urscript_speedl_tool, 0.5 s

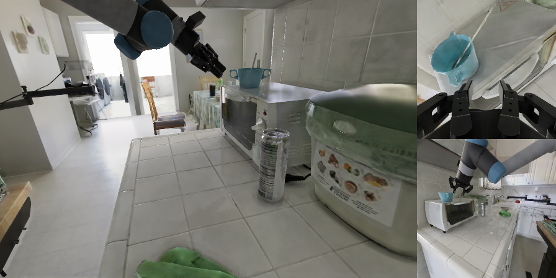R 33 38 697, 74 68 -1, -30 31 -90, 38. Camera 305, -1 37 93, 100 4 0

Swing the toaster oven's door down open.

speedl(in_tool([0.001, 0.040, 0.011, 0.09, -0.08, 0.47]), a=5)
rq_move(142)
